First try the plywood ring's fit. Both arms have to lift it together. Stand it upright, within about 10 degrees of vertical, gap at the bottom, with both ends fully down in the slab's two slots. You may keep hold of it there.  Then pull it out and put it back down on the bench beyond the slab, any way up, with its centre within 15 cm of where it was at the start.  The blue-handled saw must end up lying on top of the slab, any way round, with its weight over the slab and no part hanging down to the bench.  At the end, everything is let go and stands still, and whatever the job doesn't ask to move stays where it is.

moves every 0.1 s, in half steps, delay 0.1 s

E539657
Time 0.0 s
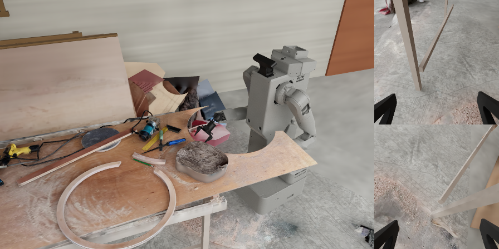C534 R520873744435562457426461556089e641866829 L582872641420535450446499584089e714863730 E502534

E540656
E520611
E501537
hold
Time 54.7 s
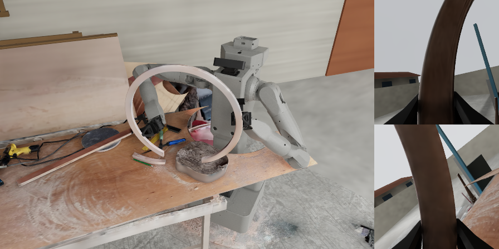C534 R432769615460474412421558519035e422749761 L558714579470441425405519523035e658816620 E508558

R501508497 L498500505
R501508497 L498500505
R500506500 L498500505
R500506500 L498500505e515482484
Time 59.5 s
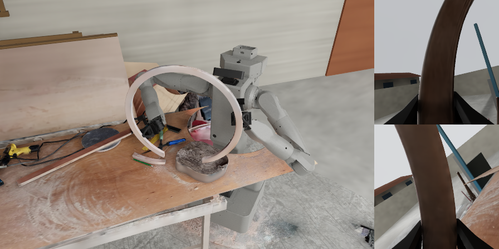C534 R432771614460476411421558519035e424764765 L558715579470441425405520522035e658813601 E508558

R499494498e497520503 L502496499e479510459
R499494498e497522503 Le478510457
Re497526503 Le478512455
R501512502e497526503 Le477514453
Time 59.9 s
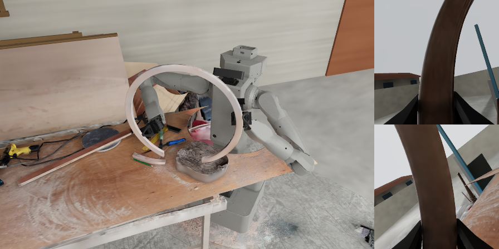C534 R432769614461475411421558519035e424765765 L558714579471440426404520522035e658814601 E508558

R498504501e497526503 Le476514451
R498504501 Le478516455
R498506501 L498504501e480514461
R497496499 Le479510459
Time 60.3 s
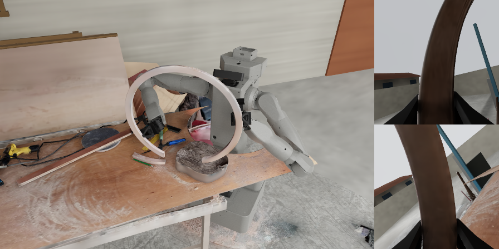C534 R432772614460476411421559519035e424767766 L558715579470441425405521522035e657815600 E508558

R499486498e496516501 L503494501e478508455
R499492498e496520501 L503496501e477510453
R501506502e496522501 Le477510453
R501514502e496522501 L497504499e476512451
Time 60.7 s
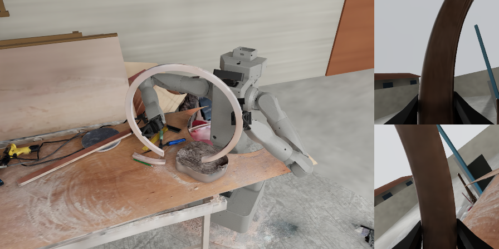C534 R432769614461475412421558519035e425768766 L558714579470440426404520522035e656815600 E508558

R498504501e494520502 Le476512449
Re494518502 Le475514447
Re494518500 Le475514447
Le476514451
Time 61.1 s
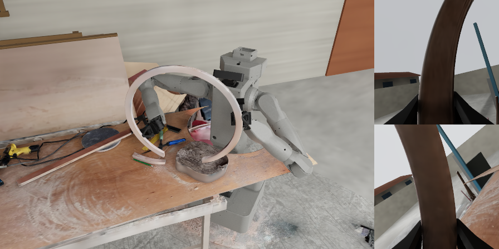C534 R432771614460476411421559519035e425770767 L558714579470441425405521522035e655816599 E508558

R498496501 Le482510460
Le483506459
R500496500 Le483504457
R500496500 Le483504459
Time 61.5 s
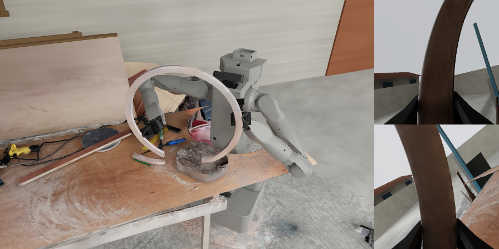C534 R432771614460476411421558519035e425771767 L558715579470441425405520522035e655817598 E508558

Le483504459
Le483506459
Le483506459
Le484506461
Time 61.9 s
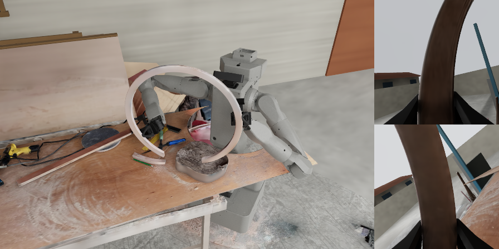C534 R432770614460476411421558519035e425772766 L558714579470441425405520522035e655816598 E508558

Le484506461
R509510490503502497490 L505494496497504499490
R519518481504504494490 L508486493497508497490
R540520488503510490490 L513476470495516493490e531502515
R558522501502514489490 L510472452497520492490e538500516
R542514504501512491490 L509490454502512495490
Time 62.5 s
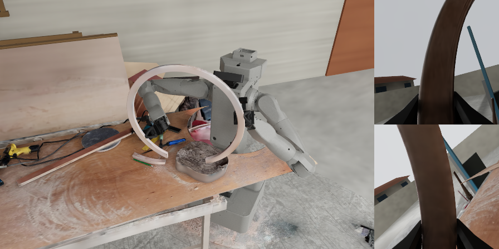C534 R439772614453479414425561526035e426782763 L560709573461441429408525530035e660814599 E508558

R538492518501510496490 L512482474501512497490
R548464538497514497490 L519460489498516501490
R543448548496514501490e504512499 L522454503495516504490e515488499
R531448546495508504490e503500508 L517460513496512506490e501496497
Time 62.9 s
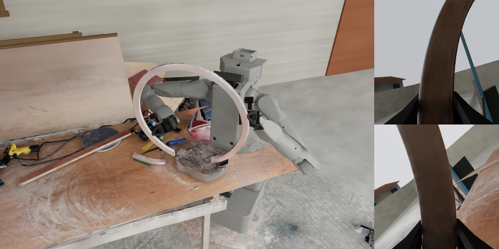C534 R446768619446480418428562532035e427789760 L563704568455442432411526537035e664812600 E508558

R518472534498506501490 L507480513499508503490
R516480534500506500490 L505484513501508502490
R520470544498508501490 L507476521499510503490
R518472545498508501490e641748478 L507478519499508503490
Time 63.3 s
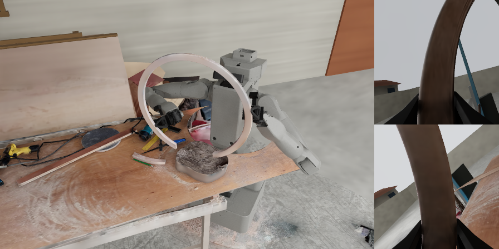C534 R450760625444478421428561534035e430795761 L566698570454440435412524540035e665810599 E508558

R516456562497512503490e669760461 L506474523498512505490
R517442579498516505490e704776434 L507468527498514507490
R515446579499516504490e717768419 L505472526498514507490
R519440595499520504490e744770392 L500472525498514507490
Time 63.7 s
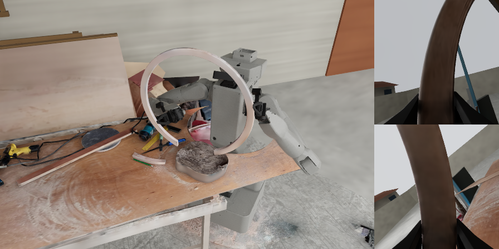C534 R452755628443475422428560533035e438813758 L568693572452439437413524543035e664809598 E508558

R522434611501522504490e780774352 L498470524498518507490
R500500500500500500490 L500500500500500500490
R500500500500500500490 L500500500500500500490
hold
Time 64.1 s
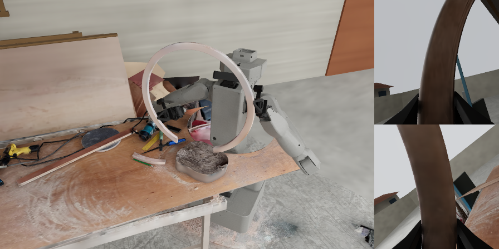C534 R452751630442472423427560533035e442819757 L568690574451438438414522546035e663808596 E508558

L498498505
L498498507
R489494510504498499490 L490492520498498501490
R476486521509496495490 L480486535500492500490
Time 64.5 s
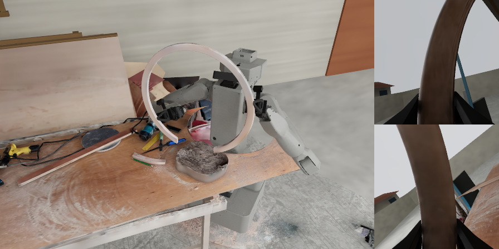C534 R452751630443473423427560534035e442818757 L568690574452439438414522545035e661808595 E508558

R458480519508492493490e508494535 L471470551499488498490
R451478511506490494490e515504531 L463460558501490497490e403452437
R460486506502492495490 L466464548501494497490e417452446
R455478499501492496490 L461454552501492497490e395442442
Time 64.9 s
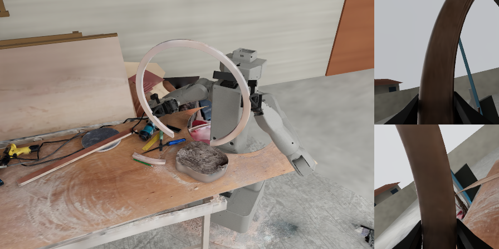C534 R445746633447479418426559532035e442816762 L564686581456440433410522539035e651803588 E508558

R446458496499490498490 L460438561500490500490e381422438
R444434490496490501490 L463424562494490502490e403398441
R448426485492494501490 L466414559492490503490e425390455
R451416481488496502490 L468404558489492504490e437392467
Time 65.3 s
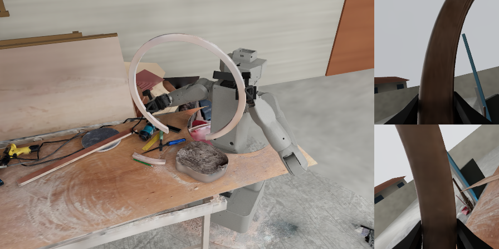C534 R436737630455479413423559525035e440813762 L558678588462440430408522532035e635790579 E508558

R453408481487496505490 L473402556483496506490e444400480
R473436489492498503490 L485434535489498506490
R490470497e522454515 L495474517501498502490
R485470486500496500490e525446517 L493472515497498503490e492478518
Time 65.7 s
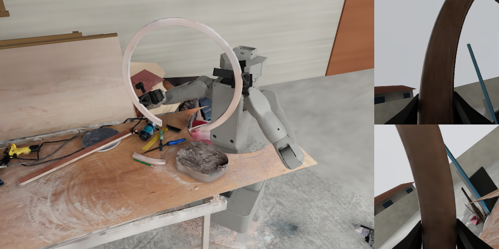C534 R430724628457471414421558519035e437805760 L555665594466433434406522527035e628778576 E508558

R485476486e536446517 L489474512503496501490e492480524
R476444485496496501490e529438503 L490452520495498504490e481460519
R481456490e537444508 L493462517503496503490e490472525
R479448478499496503490e523430498 L490454508499498503490e487464522
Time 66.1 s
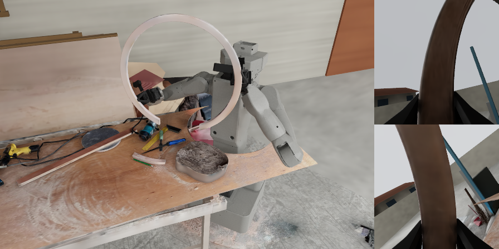C534 R427719626460470413420558516035e438799761 L554661596468431435405521524035e626775577 E508558

R485462482e529438504 L493468505507496502490e495474527
R478444474500496500490e517426494 L491456503501498502490e490464525
R487458481e526432501 L494466506507496502490e494474530
R489454468506496498490e511420490 L494464483509498501490e502468529
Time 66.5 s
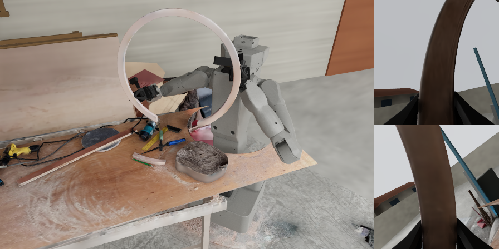C534 R424711621464468412419557513035e438788759 L553654596471430434404520521035e624770579 E508558

R495474474506498498490e522428501 L497474486513496500490e506480536
R492466460509496497490e509418488 L494470472510496499490e510472535
R495472474508496497490e521428499 L498474488510494499490e510476539
R495468480e524432502 L499478492510496499490e508478542
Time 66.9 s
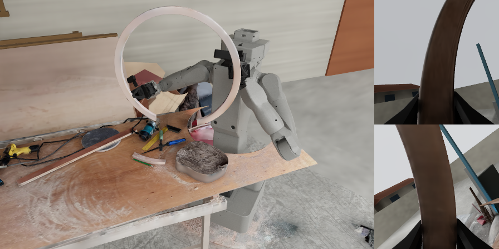C534 R424708616465472410419557514035e437779757 L552652591472434431404520520035e625767581 E508558

R497474463510496499490e513422489 L501476472515494499490e512474540
R500470441518494496490e497410469 L497472444522492496490e515466537
R497464450516496496490e503414471 L498474452520494497490e514466540
R500454451512494498490e501414468 L503466454520492497490e515458537
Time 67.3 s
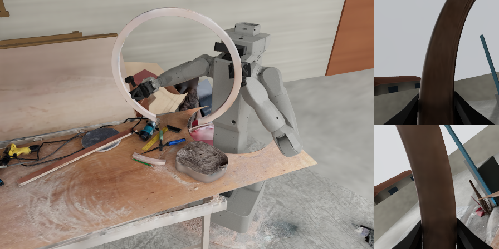C534 R424706607468480408420557516035e436768754 L552649583474440425404520518035e626763585 E508558

R499466468508496499490e516426486 L500474477514494497490e513466542
R499462462510496499490e513426476 L498474465518494498490e512460540
R498476471510496499490e521434488 L498480477514496497490e510468547
R498472475506498500490e517450483 L498482482512496498490e509472537
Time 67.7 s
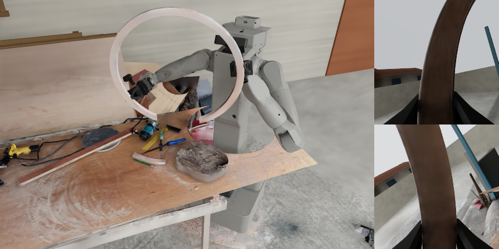C534 R425702599471488405420557518035e434757748 L553646575476447419403519516035e628758588 E508558

R500472464510496499490e513448470 L498476471514496497490e509462531
R502472451513494495490e508442457 L497472456518494496490e508456527
R498458452512496498490e505436456 L497470456516496498490e508452527
R500466470508496499490e512440479 L498474477512496498490e505460532
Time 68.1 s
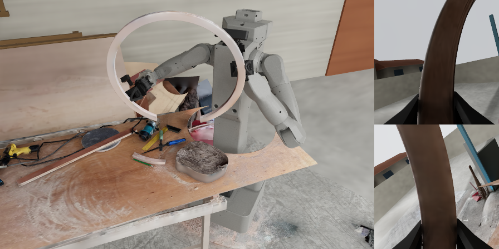C534 R425701592473495404420557519035e434750743 L553644568478453415403520514035e630754591 E508558

R506474481e512458485 L501482485508500499490e511468524
R510482486504500499490e511476483 L502488482508502499490e512476515
R512488485e510490480 L505492479506502500490e512482510
R512492485504500499490e508494482 L505494485e510488509
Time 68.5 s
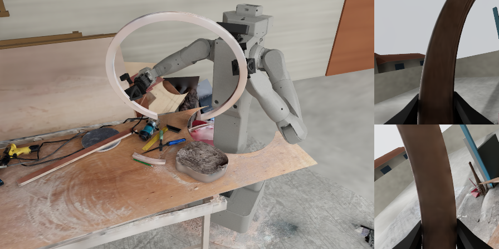C534 R426697588474499404420556521035e434745738 L555641562479458412403520514035e631749593 E508558

R509492488e510494486 L503492490502502499490e508490510
R507490491e509494488 L501492491e506490511
R506492492e509494490 L502492493502502499490e504492511
R507494491502500499490e509494488 L501494491e505496513
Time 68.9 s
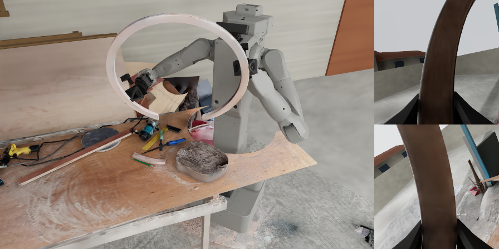C534 R427697586474501403420556522035e434745735 L556641560479459411403520514035e633748592 E508558

R506492494e509492490 L502494493e501496515
R503490497e509492495 L499494498e497500516
R499492498e508492499 L497494503e495502517
R500494500e509492501 L497496503e495502517
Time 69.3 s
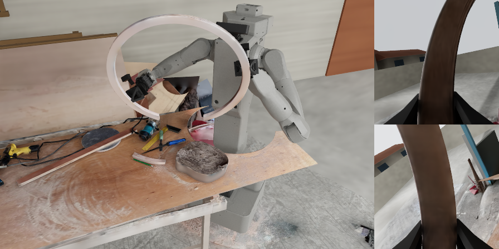C534 R428697585474502404420556523035e434745734 L556640558479460411403520514035e634747592 E508558

R500494500e509490501 L497496503e495502517
R500494500e509492501 L497496503e495502517
R500494500e509492501 L497496503e495502517
Re509492501 L497496503e495502517
Re510492503 L497496503e495502517
Re510492503 L497498503e495504517
Re510492503 L499498503e493504517
Re510492503 L499496503e493504517
Re510492503 L499498503e493504517
